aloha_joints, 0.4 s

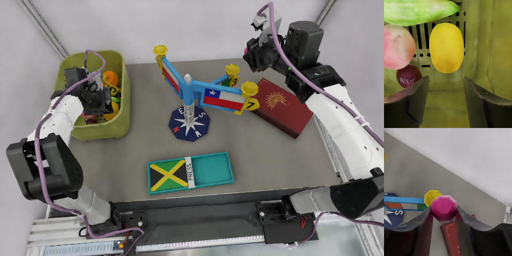R joints 13 85 88 -21 -9 -18, 450 -185 353, 87 38 -31, 46 -86 23, 34. L joints 8 103 79 -34 4 6, 426 360 115, 53 1 -85, 2 -100 0, 54. Camera -33 32 816, 45 -3 -89, -7 -100 -1
[0.141, 1.793, 1.379, -0.586, 0.070, 0.107, 0.61, 0.233, 1.487, 1.537, -0.361, -0.165, -0.314, 0.38]

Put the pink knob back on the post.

[0.141, 1.793, 1.379, -0.586, 0.070, 0.107, 0.61, 0.405, 1.565, 1.677, -0.393, 0.018, -0.152, 0.00]
